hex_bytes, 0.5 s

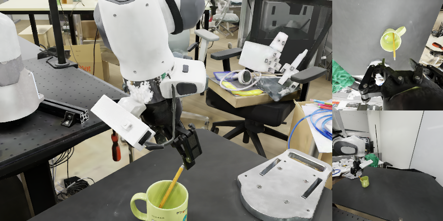R 20 382 508, 22 96 18, -62 0 79, 84. Camera 548, 0 48 88, 100 0 0

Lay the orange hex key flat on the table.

81B7FB9467FC80A7F79B0
